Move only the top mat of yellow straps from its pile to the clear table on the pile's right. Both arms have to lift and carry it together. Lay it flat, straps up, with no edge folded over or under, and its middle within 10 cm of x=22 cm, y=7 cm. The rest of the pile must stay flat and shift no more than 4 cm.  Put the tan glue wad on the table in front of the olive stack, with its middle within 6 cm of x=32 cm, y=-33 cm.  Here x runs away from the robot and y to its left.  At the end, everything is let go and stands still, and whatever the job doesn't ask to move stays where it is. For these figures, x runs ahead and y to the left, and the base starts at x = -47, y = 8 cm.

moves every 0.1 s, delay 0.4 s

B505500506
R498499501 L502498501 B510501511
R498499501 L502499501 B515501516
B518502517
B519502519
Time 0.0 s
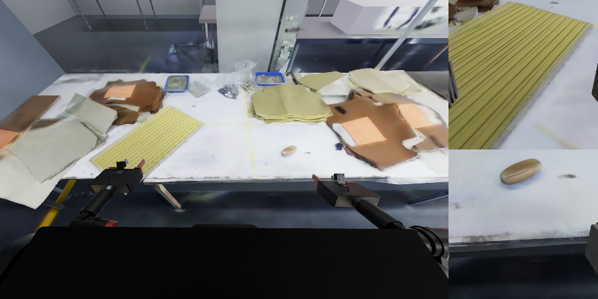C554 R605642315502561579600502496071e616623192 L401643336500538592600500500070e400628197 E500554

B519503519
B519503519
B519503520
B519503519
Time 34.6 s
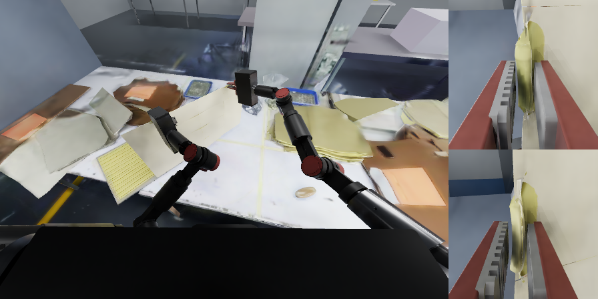C554 R506599423436529572518596478009e567591301 L432598359437528572518596478009e441623267 E500554

hold
hold
hold
hold
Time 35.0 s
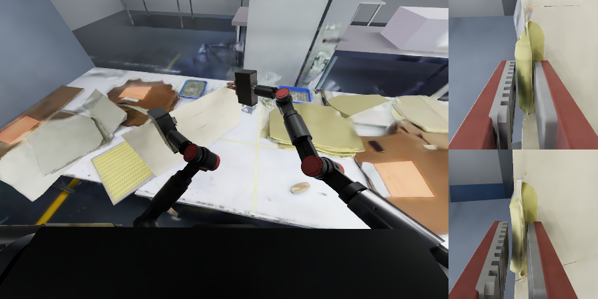C554 R505601425437529572518596478009e565592302 L431600360437528573518596478009e440624269 E500554

hold
hold
hold
hold
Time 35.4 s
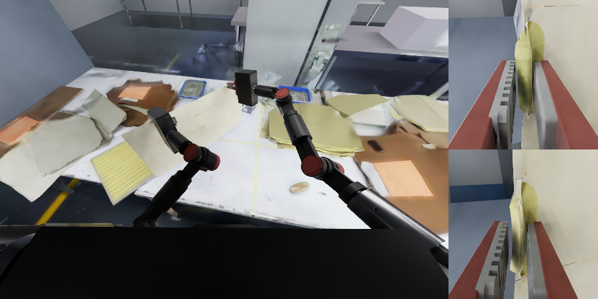C554 R504601425437529572518596478009e565592302 L431600360437528573518596478009e440624269 E500554

hold
hold
hold
hold
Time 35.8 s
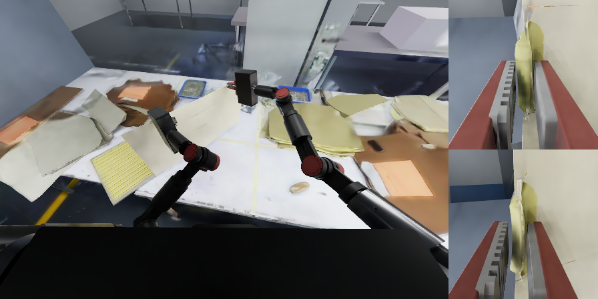C554 R504601425437529572518596478009e565592302 L431600360437528573518596478009e440624269 E500554

hold
hold
hold
hold
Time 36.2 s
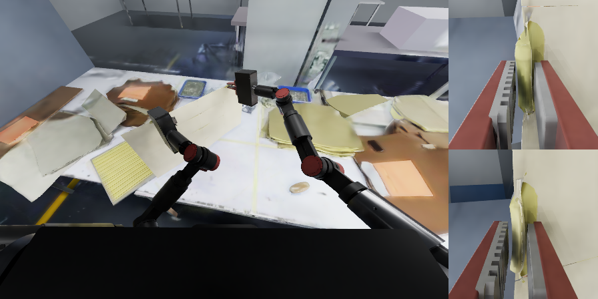C554 R504601425437529572518596478009e565592302 L431600360437528573518596478009e440624269 E500554

hold
hold
hold
hold
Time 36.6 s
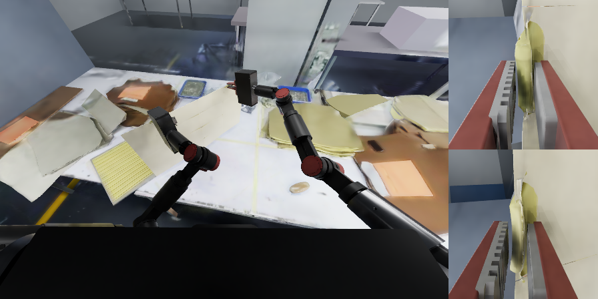C554 R504601425437529572518596478009e565592302 L431600360437528573518596478009e440624269 E500554

hold
hold
hold
hold
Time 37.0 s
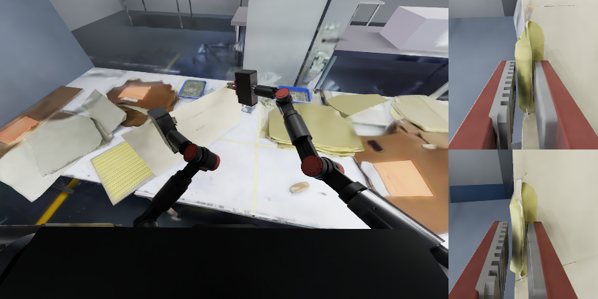C554 R504601425437529572518596478009e565592302 L431600360437528573518596478009e440624269 E500554

hold
hold
hold
hold
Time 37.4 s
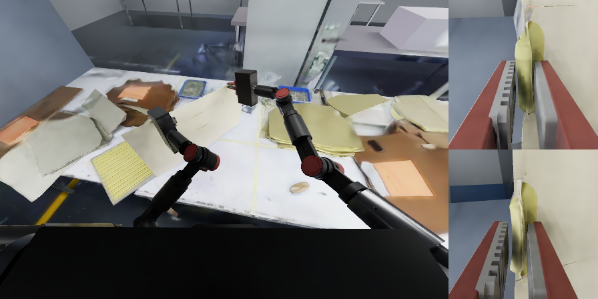C554 R504601425437529572518596478009e565592302 L431600360437528573518596478009e440624269 E500554

hold
hold
hold
hold
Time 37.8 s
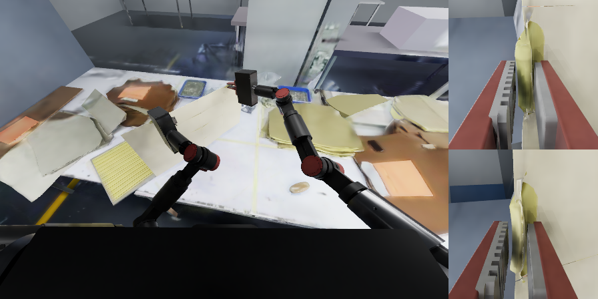C554 R504601425437529572518596478009e565592302 L431600360437528573518596478009e440624269 E500554

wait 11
R500506498500499500508 L501506499500499500508
R500512497499499499500 L501512498500499499500
R500514497 L501514498499500499500
R500512497499500498500 L502513498498500499500
R504508493497500497500 L505508494497500497500
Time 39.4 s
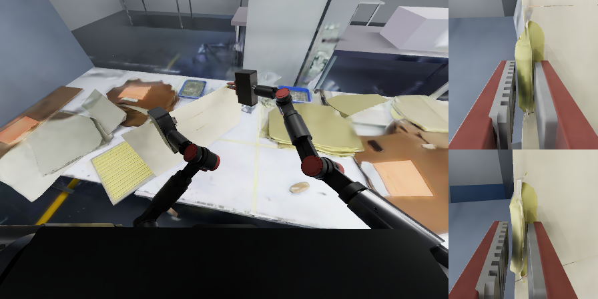C554 R505601425436529572518596478009e565592302 L431600360437528572518596478009e440624269 E500554

R508505490495500496500 L508505491496500496500
R509504489495500495500 L510504490496500496500e507496502
R509503489496499495500 L510503490495500496500e506496504
R509504489496499496500 L510502490495500496500
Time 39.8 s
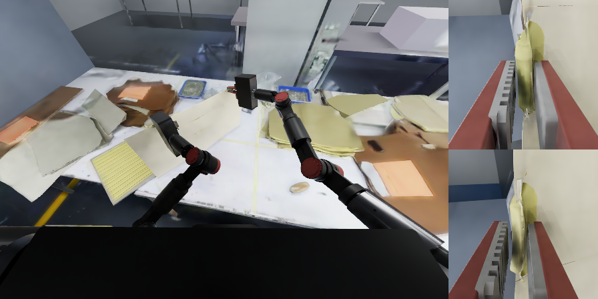C554 R505606424437531571520595476010e565594301 L431605359437530571520595477009e439625267 E500554

R509504490495500496500 L510503490495501496500
R508505491495500496500 L509505491496501495500
R508506490495500496500 L509506491495500495500
R509507490495500495500 L509507490495500495500e504496505
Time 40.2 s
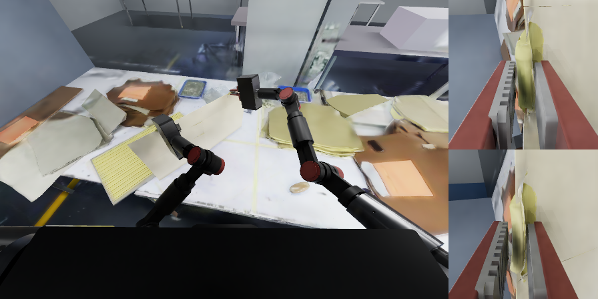C554 R509607419439540568527592470010e565596300 L435607355439539569525592470009e443623267 E500554

R509508490495500495500 L509507490495500495500e501497507
R509507490495500495500 L510507491495500496500
R507505492496500496500 L508505493496500497500
R506507493496500496500 L507507493496500496500
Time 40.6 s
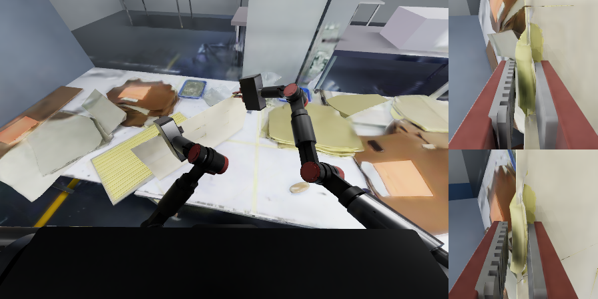C554 R513609415441548565532588464010e566596300 L439608351442548566531588464009e447621266 E500554

R506510492495500496500 L507509493496500496500e500499503
R506511492495500496500 L507510493495500496500e498499505
R507511492495500496500 L507510493495500496500
R507511492495500496500 L507511493496500495500
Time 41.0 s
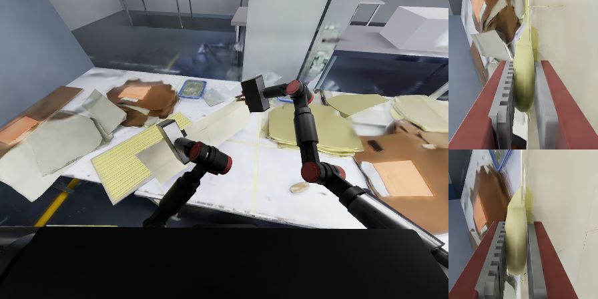C554 R516612411445556562538583458010e566596300 L442611347445555562536583458009e449620267 E500554

R507511492495500496500 L507511493496501495500
R506511493495500496500 L507511493496500496500e497500504
R506512493496500496500 L507512493496500497500e496500506
R506512493496500496500 L506511494496501497500
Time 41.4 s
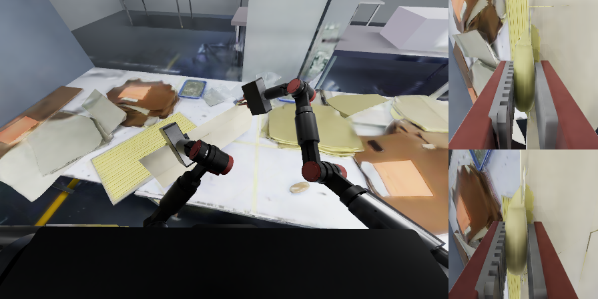C554 R519616408448564557542577452010e567596301 L445615344448563558541578453009e449619267 E500554

R506512493496500496500 L506511494495500496500
R506512493496500497500 L506512494495500496500
R506512493496500497500 L506512494496500496500e497502502
R505511493496500496500 L506511494497500497500e495502504
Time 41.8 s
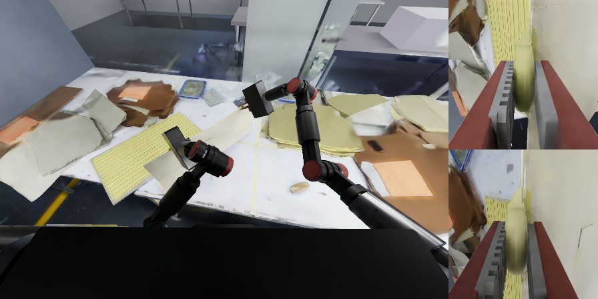C554 R521620405452570553546571448010e568596301 L448620341452569554545572448009e449619267 E500554

R506511493496500496500 L506510494496501497500
R507511492495500496500 L507510493496500496500
R507511491495500496500 L507510492496500496500
R507510492496500496500 L508511492496500496500e498501501
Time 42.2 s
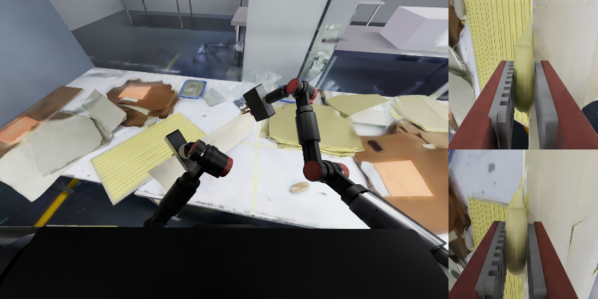C554 R524625402456575549550566444010e568596302 L450625338456575549550566444009e450619266 E500554

R507510492496500496500 L508511492495500496500e496501503
R507511491495500496500 L507510492495501497500
R506510492496500497500 L506508494497501497500
R506509493496500497500 L506509493497500497500
